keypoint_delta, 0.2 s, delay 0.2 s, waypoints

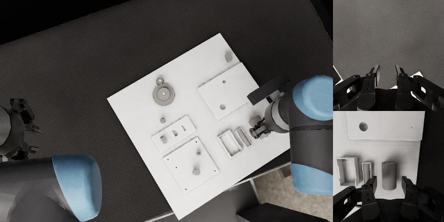R 253 766 124, 0 100 0, 84 0 54, 45. L -273 608 69, 0 100 0, 6 0 100, 28. Camera 833, 0 98 21, 100 0 0

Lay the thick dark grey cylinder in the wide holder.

R500528500496500497504500503 L501500499499500505499500496
